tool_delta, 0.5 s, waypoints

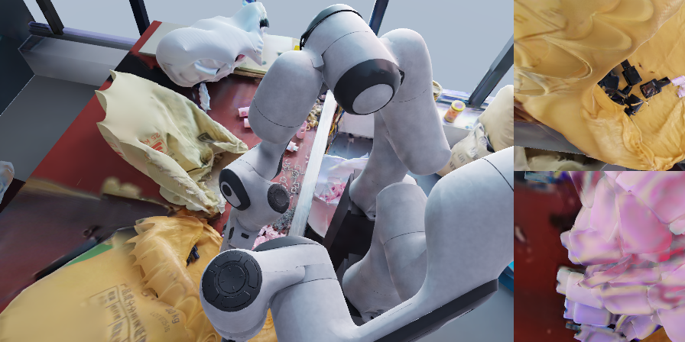R -89 970 424, -50 86 10, -19 0 -98, 0. L -27 690 118, 0 100 1, 19 -1 98, 78. Camera 1002, 0 84 54, 100 0 0

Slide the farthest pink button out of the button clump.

R499502511499501500500 L500500500500500500500
